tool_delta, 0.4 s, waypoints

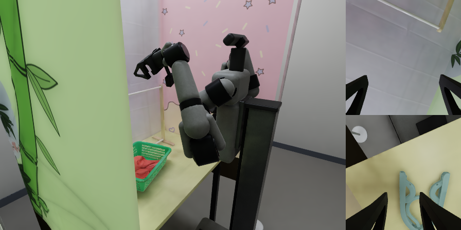R 290 636 1139, 9 98 -18, -86 -1 -50, 38. L -122 83 780, -73 37 57, -44 38 -82, 89. Camera 703, 0 34 94, 100 0 0

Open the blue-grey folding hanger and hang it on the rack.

R503499555502513500496
